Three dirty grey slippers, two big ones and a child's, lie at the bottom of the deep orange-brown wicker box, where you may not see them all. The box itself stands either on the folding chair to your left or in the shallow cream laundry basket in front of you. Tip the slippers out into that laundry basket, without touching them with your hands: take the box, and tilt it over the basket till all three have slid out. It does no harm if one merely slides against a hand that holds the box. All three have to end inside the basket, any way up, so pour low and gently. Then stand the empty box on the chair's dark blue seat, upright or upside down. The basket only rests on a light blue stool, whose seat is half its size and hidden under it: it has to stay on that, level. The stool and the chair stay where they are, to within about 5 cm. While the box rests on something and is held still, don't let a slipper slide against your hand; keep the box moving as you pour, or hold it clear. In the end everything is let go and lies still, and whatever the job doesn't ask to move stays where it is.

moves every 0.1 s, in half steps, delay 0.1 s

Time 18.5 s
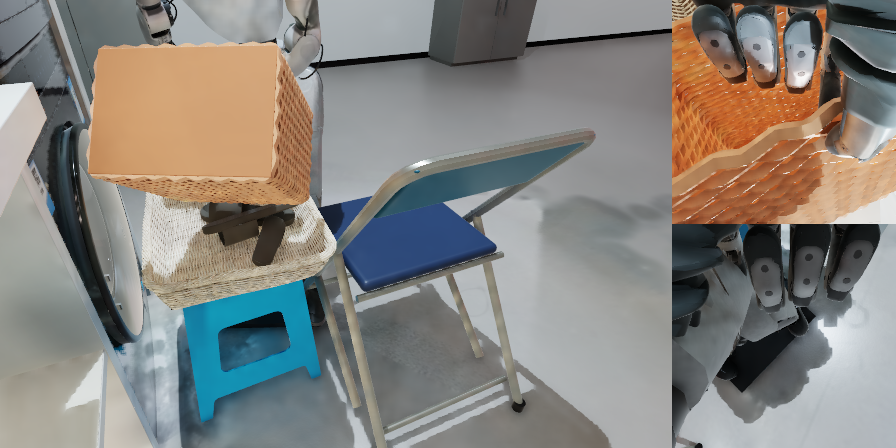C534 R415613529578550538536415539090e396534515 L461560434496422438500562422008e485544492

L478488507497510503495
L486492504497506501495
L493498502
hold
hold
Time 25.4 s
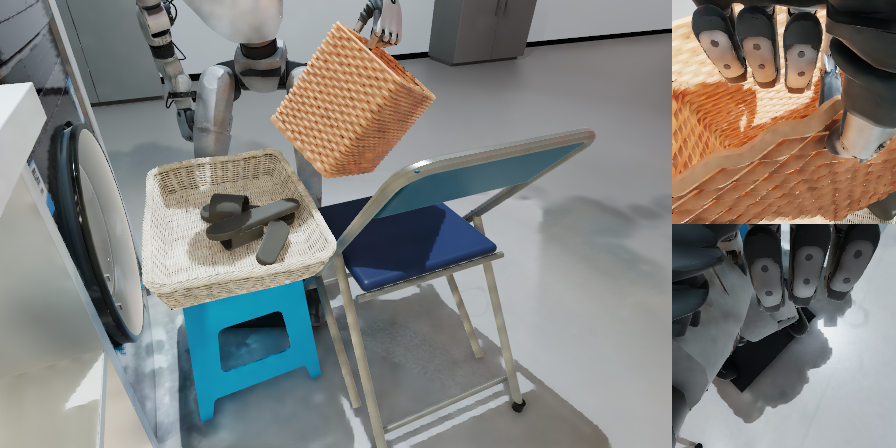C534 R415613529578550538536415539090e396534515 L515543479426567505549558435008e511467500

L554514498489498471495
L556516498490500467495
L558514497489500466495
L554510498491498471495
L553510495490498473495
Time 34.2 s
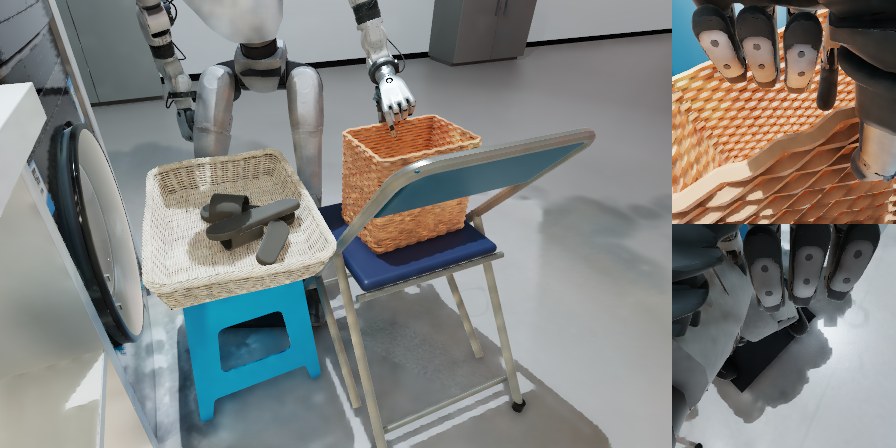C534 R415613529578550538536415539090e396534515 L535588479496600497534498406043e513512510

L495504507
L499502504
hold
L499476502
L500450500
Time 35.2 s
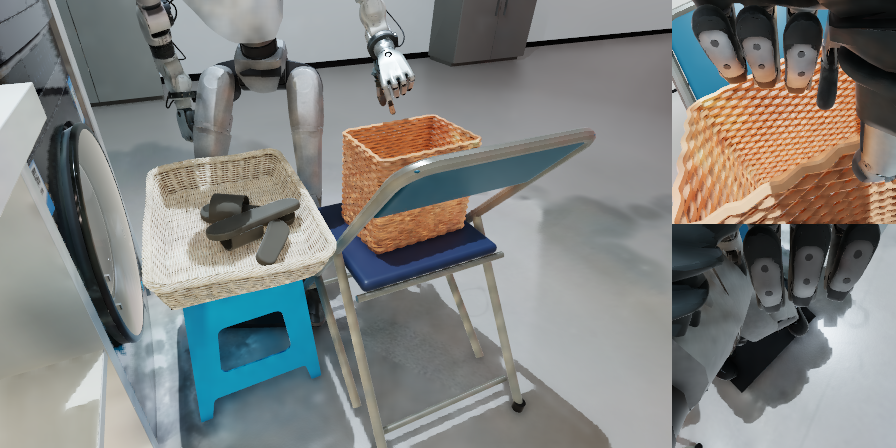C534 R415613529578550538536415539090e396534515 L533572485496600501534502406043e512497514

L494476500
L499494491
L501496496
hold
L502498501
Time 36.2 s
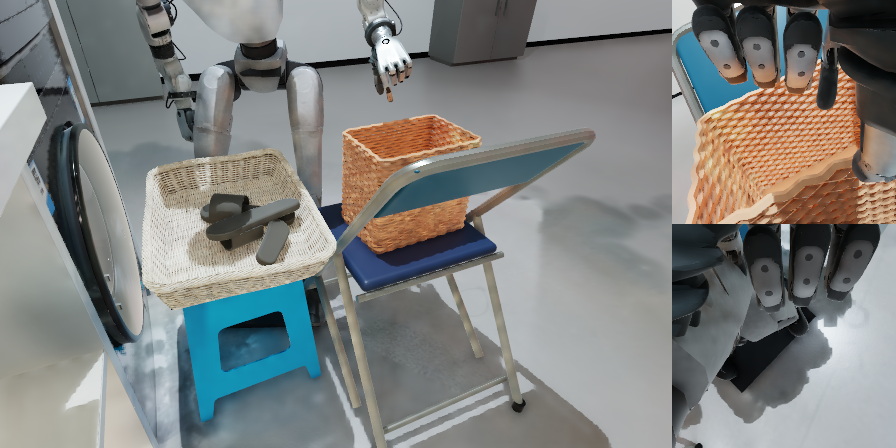C534 R415613529578550538536415539090e396534515 L532569485496600498534500406043e510492515

hold
hold
hold
hold
hold
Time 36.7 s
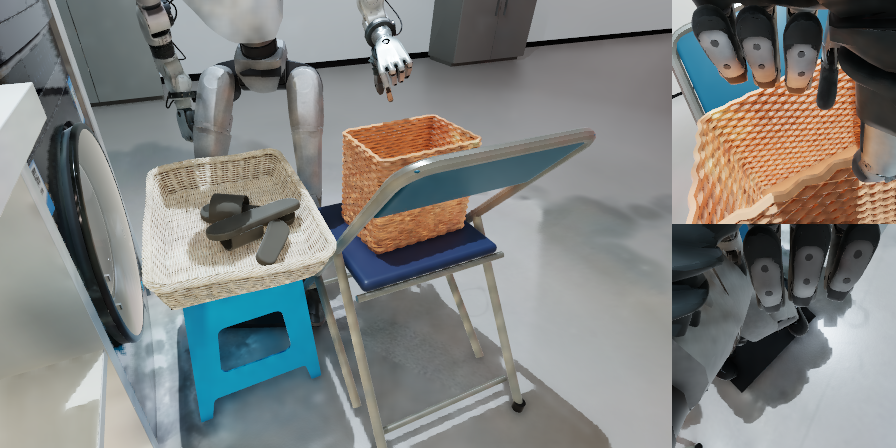C534 R415613529578550538536415539090e396534515 L532569485496600498534500406043e510492515

hold
hold
hold
hold
hold
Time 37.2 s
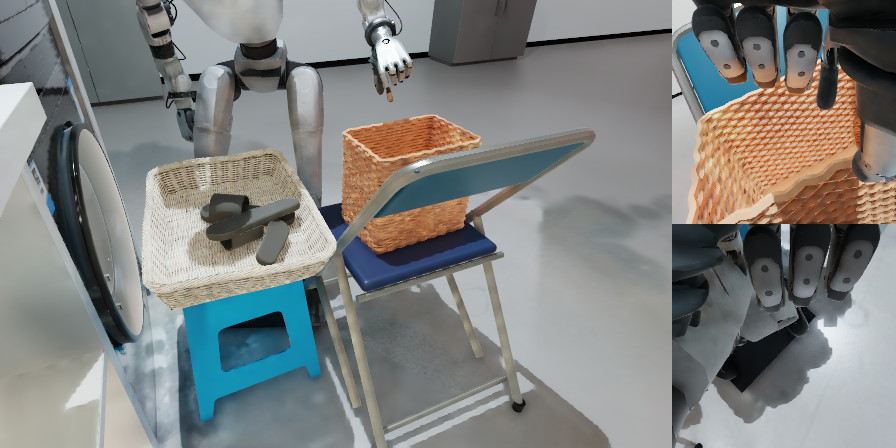C534 R415613529578550538536415539090e396534515 L532569485496600498534500406043e510492515

done
